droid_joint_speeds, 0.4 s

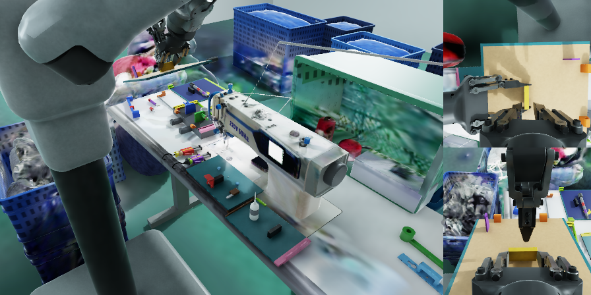R joints 68 56 -97 124 101 -25 -10, 325 101 334, 5 62 -79, 100 -4 4, 46. L joints 116 25 -101 -126 -14 -34 67, 328 120 376, 3 -38 -93, 5 93 -38, 21. Camera -124 -763 711, 50 65 -58, 80 -61 0

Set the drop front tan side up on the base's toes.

[0.00, 0.00, 0.00, 0.00, 0.00, 0.00, 0.00, 1.00, 0.12, 0.05, 0.04, -0.04, 0.18, 0.08, -0.13, 0.77]
